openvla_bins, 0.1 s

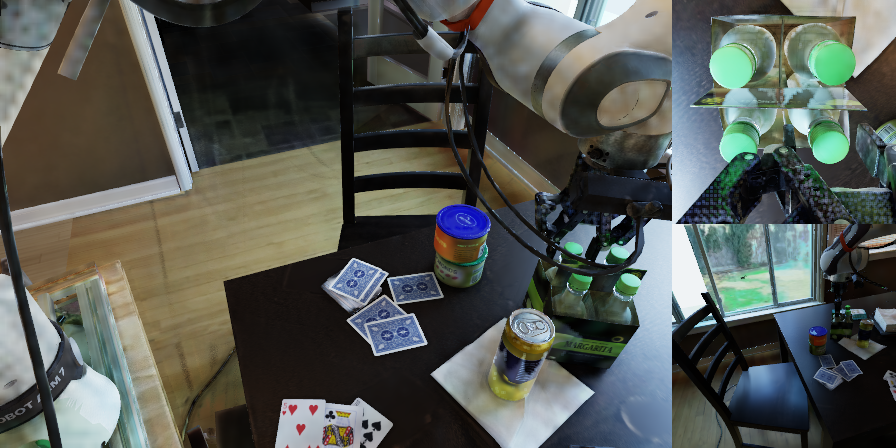R 339 42 650, 2 76 65, -98 -12 17, 50. Camera 623, -4 -75 -66

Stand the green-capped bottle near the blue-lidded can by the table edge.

128 128 128 128 128 128 146
